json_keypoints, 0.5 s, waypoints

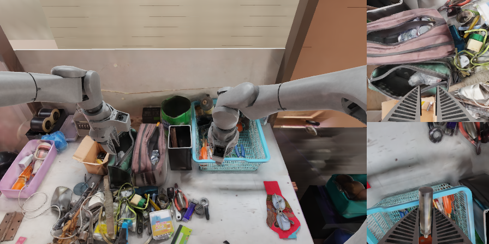R 575 -159 169, 32 -9 -94, 29 96 1, 22. L 574 247 200, 16 -2 -99, -98 14 -17, 28. Camera -16 -8 883, 73 -1 -68, -1 -100 0
{"right": {"points": [536.6, -148.1, 282.4, 568.7, -179.0, 169.1, 580.9, -138.9, 169.4]}, "left": {"points": [554.7, 249.9, 318.7, 550.9, 250.4, 196.4, 598.1, 243.8, 204.4]}}

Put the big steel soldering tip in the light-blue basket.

{"right": {"points": [608.0, -200.8, 276.5, 647.6, -218.0, 163.6, 649.6, -189.2, 163.5]}, "left": {"points": [523.8, 172.0, 321.5, 514.7, 173.0, 199.2, 565.0, 165.9, 206.1]}}
